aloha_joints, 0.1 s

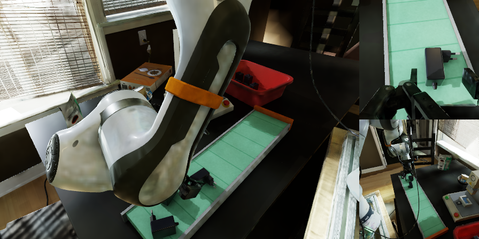R joints 25 41 17 -107 -33 100 -9, 391 217 93, -21 -70 -69, -96 29 1, 63. Camera 191 502 535, 51 -63 -59, -80 -60 -4
[0.438, 0.720, 0.303, -1.867, -0.584, 1.738, -0.161, 0.71]

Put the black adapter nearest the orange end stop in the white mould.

[0.435, 0.729, 0.277, -1.909, -0.605, 1.806, -0.152, 0.71]
